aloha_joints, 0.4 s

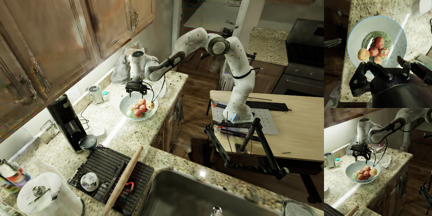R joints -16 34 27 -89 -18 126 104, 726 67 169, 12 2 -99, 99 3 12, 82. Camera 439 1014 1027, 8 -71 -70, -99 -11 0
[-0.283, 0.595, 0.466, -1.548, -0.321, 2.206, 1.811, 0.93]

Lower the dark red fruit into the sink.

[-0.237, 0.602, 0.449, -1.545, -0.310, 2.178, 1.845, 0.93]
